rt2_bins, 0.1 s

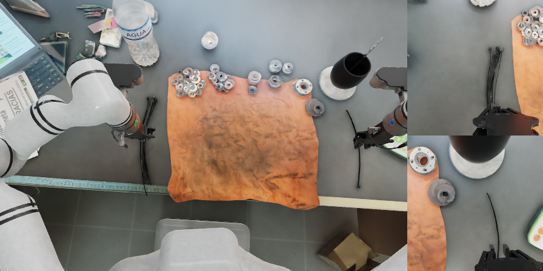R 331 -421 29, -10 -3 -99, 0 -100 3, 22. L 334 171 37, 3 0 -100, -2 -100 0, 3. Camera 151 10 739, 26 0 -96, 2 -100 1

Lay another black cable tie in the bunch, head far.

0 128 128 128 128 128 128 165 128 130 126 128 128 130 255
